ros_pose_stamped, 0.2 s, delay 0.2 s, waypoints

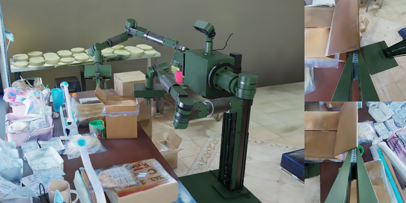R 580 -250 236, 18 62 -76, 96 -27 0, 0. L 355 0 219, -18 -62 -77, -96 28 0, 0. Camera 946 1676 868, -32 -88 -34, -94 34 0
right_pose: {position: {x: 0.5801, y: -0.2502, z: 0.2360}, orientation: {x: -0.749, y: -0.565, z: -0.276, w: 0.208}}
right_gripper: {position: 0.0000}
left_pose: {position: {x: 0.3549, y: -0.0004, z: 0.2186}, orientation: {x: 0.563, y: -0.753, z: 0.205, w: 0.273}}
left_gripper: {position: 0.0000}

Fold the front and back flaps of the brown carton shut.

right_pose: {position: {x: 0.5675, y: -0.2426, z: 0.2432}, orientation: {x: -0.752, y: -0.561, z: -0.279, w: 0.205}}
left_pose: {position: {x: 0.3714, y: -0.0096, z: 0.2293}, orientation: {x: 0.561, y: -0.755, z: 0.206, w: 0.270}}
